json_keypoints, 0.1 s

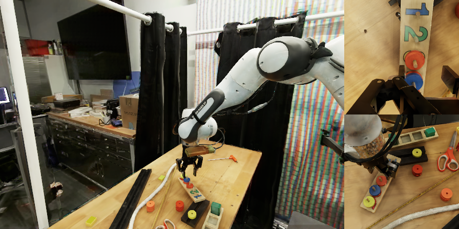R 623 -92 89, -5 8 -100, 40 91 5, 52. Camera 138 476 597, 70 -67 -24, -69 -72 -3
{"arm": {"points": [629.2, -101.9, 208.3, 608.9, -125.5, 86.9, 637.9, -59.3, 90.7]}}

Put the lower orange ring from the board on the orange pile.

{"arm": {"points": [628.1, -109.5, 210.9, 605.9, -130.5, 89.3, 635.6, -64.3, 94.2]}}
